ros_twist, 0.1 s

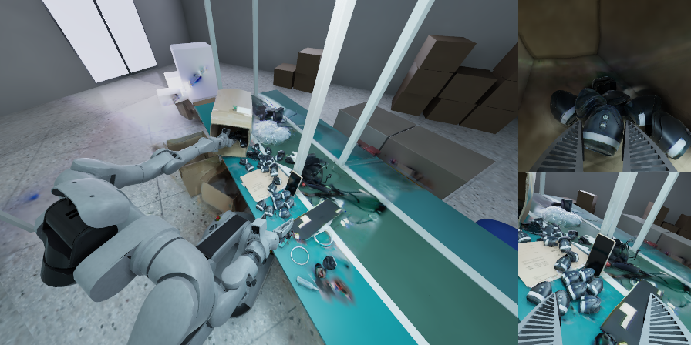R 356 -255 186, 92 1 -40, 14 -94 31, 119. L 863 383 61, 82 26 -51, 22 -97 -14, 57. Camera -2 -358 871, 59 33 -73, 50 -87 1

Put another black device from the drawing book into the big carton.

right_twist: {linear: {x: 0.000, y: 0.000, z: 0.000}, angular: {x: 0.00, y: 0.00, z: 0.00}}
right_gripper: {position: 0.119}
left_twist: {linear: {x: 0.001, y: 0.003, z: -0.006}, angular: {x: 0.00, y: 0.00, z: 0.00}}
left_gripper: {position: 0.053}
